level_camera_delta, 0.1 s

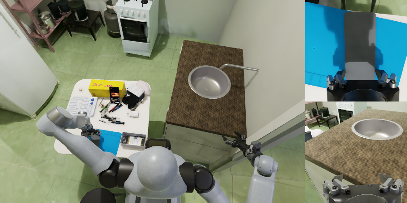R 497 1073 401, -24 57 79, 96 0 29, 90. L -446 1300 462, 0 100 1, -100 0 -8, 74. Camera 1311, 0 86 52, 100 0 0

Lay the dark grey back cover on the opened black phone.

L497500499499500501459
